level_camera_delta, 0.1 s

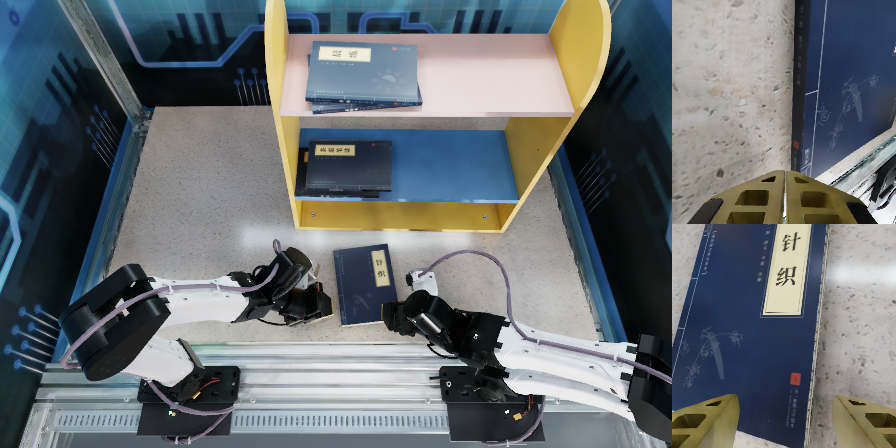R 125 905 319, -41 72 56, 91 33 24, 46. L -27 920 313, 66 75 4, 75 -66 7, 0. Camera 945, -1 86 50, 100 1 0

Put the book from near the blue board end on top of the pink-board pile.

R497516501499500499499 L507509503503500497501
